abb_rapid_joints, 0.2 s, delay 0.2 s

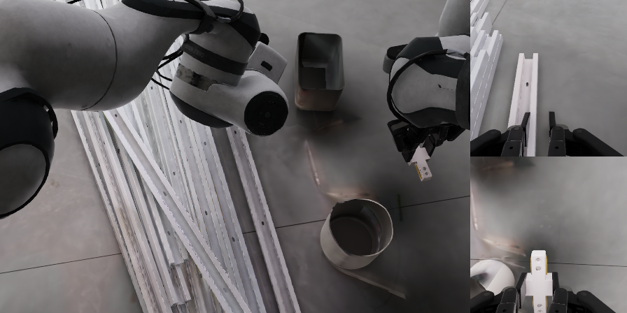R joints -5 -1 14 -140 -1 130 -6, 431 -320 137, -15 -4 -99, 27 -96 0, 33. L joints -27 48 -12 -94 88 139 -123, 656 14 17, 69 21 -69, 29 -96 1, 26. Camera 47 -35 883, 43 2 -90, 6 -100 0
T_ROB_R: MoveAbsJ [-5.1,-0.6,14.4,-139.7,-0.8,129.6,-6.3], vmax, fine, tool0;
T_ROB_R: g_MoveTo 33.0;
T_ROB_L: MoveAbsJ [-26.8,48.2,-11.8,-94.5,87.9,138.5,-123.1], vmax, fine, tool0;
T_ROB_L: g_MoveTo 25.6;

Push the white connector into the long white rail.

T_ROB_R: MoveAbsJ [-5.4,0.1,14.8,-139.1,-0.9,129.5,-6.0], vmax, fine, tool0;
T_ROB_R: g_MoveTo 0.0;
T_ROB_L: MoveAbsJ [-30.9,47.9,-9.1,-95.9,92.9,134.8,-130.0], vmax, fine, tool0;
